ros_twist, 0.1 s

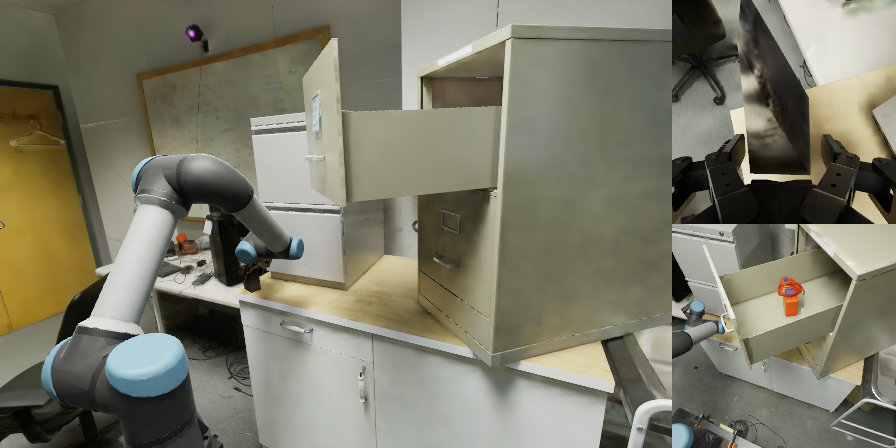R 627 435 65, 12 53 -84, 97 -24 -1, 67. Camera -228 -553 563, 81 53 -23, 54 -84 -6

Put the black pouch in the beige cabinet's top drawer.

twist: {linear: {x: -0.001, y: -0.003, z: 0.002}, angular: {x: 0.00, y: 0.00, z: 0.00}}
gripper: {position: 0.067}
